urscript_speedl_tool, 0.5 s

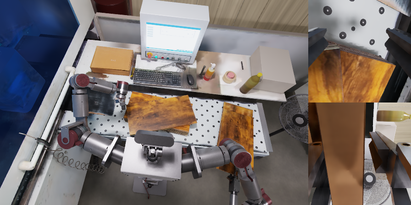R 644 1303 157, 32 14 94, 5 -99 13, 22. L -242 1223 642, -14 92 38, -16 -39 91, 66. Camera 1379, 2 89 46, 100 -2 0

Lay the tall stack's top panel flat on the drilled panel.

speedl(in_tool([-0.001, -0.014, 0.008, 0.17, -0.01, 0.00]), a=5) # right
rq_move(98) # right
speedl(in_tool([-0.035, 0.002, 0.021, 0.00, 0.00, 0.00]), a=5) # left
rq_move(46) # left
